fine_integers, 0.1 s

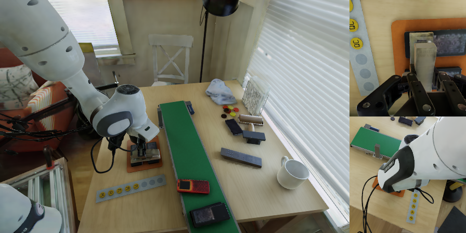R 408 96 47, 0 0 -100, 39 92 0, 29. Camera 303 -359 679, 38 63 -68, 85 -53 -2
40805,9645,4714,-6172,-30802,35,2898

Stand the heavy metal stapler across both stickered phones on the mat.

40810,9624,4715,-6185,-30803,21,1902
